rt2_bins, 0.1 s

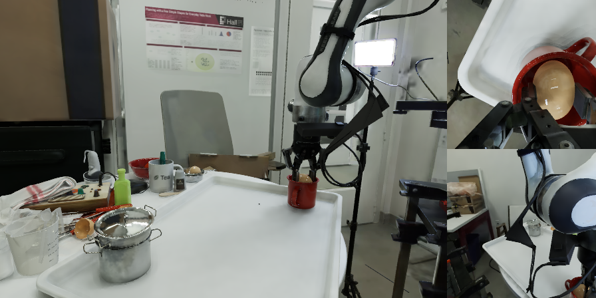R 423 -306 83, 0 1 -100, 87 50 1, 43. Camera 345 485 323, 38 -90 -20, -92 -39 1

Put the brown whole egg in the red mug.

0 128 128 126 128 128 128 247
